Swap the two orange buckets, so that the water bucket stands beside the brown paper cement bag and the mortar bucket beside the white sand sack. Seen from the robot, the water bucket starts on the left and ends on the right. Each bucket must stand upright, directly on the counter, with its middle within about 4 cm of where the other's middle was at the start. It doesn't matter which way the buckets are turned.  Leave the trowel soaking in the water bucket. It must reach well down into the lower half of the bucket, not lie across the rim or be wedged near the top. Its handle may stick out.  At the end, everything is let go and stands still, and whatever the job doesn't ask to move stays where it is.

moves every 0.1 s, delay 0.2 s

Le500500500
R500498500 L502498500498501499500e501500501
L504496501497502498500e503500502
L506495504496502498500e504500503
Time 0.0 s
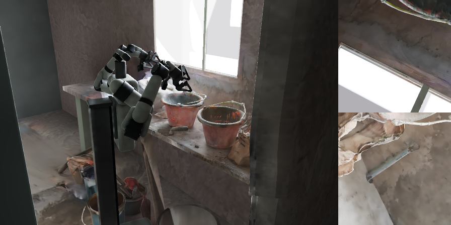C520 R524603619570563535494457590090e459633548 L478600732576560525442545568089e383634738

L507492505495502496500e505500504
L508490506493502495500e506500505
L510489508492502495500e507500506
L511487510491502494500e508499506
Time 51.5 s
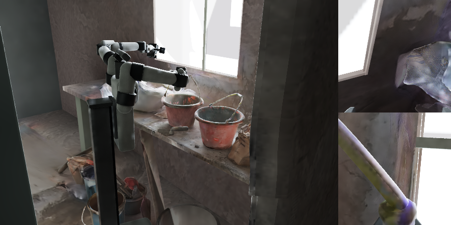C520 R523621756533523591510403521015e509598627 L473598833538547580482588457053e391574735

R504535496493501503490
R503535496493500504490
R503534496494500503490
R504535496494501503490
R503534496494501503490
R504534496494501503490
R503534496494501504490
R504534496494501504490
R503532496493501504490
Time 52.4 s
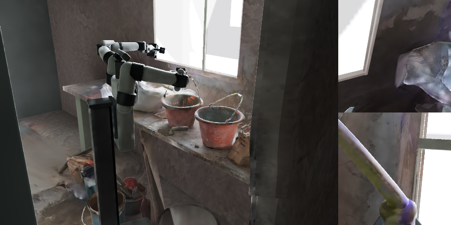C520 R522622756533523592509403522015e509598627 L473598833538547580482588457053e391574735

R503532496493501504490
R503532496493501504490
R503529496494501503540
R502525496495501503540
R499522490495500503540
R494520484496500503519
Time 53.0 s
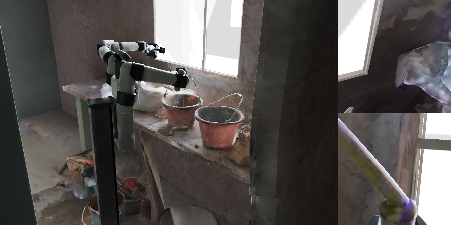C520 R523621756533523591509403521041e509598626 L473598833538547580482588457053e391574735

R489521472495500503505
R488522464494500503500
R489522461494500503500
R495528471493501504500
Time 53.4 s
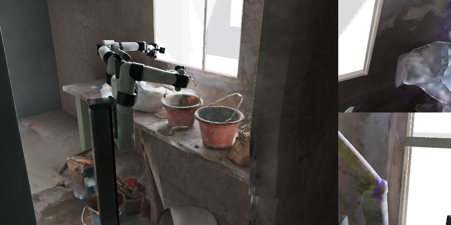C520 R520617751533519592507402518060e510597622 L473598833538547580482588457053e391574735

R498537471490502506500
R497545467488501508500
R495550462486501510500
R500552464485502510500
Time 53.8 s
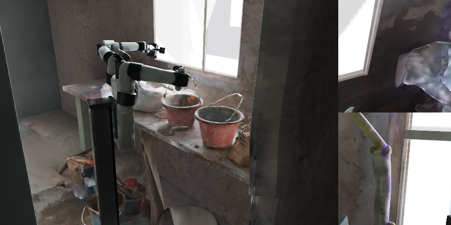C520 R517618738533522592508402520060e509593611 L473598833538547580482588457053e391574735

R498555466484501510500
R497558465484501511500
R497549473487500510500
R496547474487500510500
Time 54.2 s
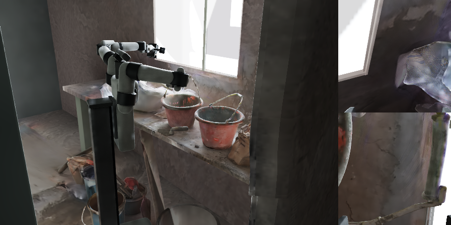C520 R517626728533533589514405529060e508591603 L473598833538547580482588457053e391574735

R494552470485500510500
R493557464484500511500
R494549472487501510500
R495546472487501510500
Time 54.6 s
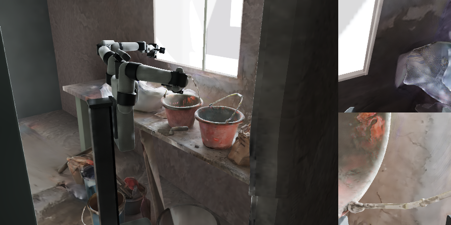C520 R518636719531545584520411540060e506590596 L473598833538547580482588457053e391574735

R492551467485500511500
R491557461484500512500
R493547470487501510500
R491545471487500510500
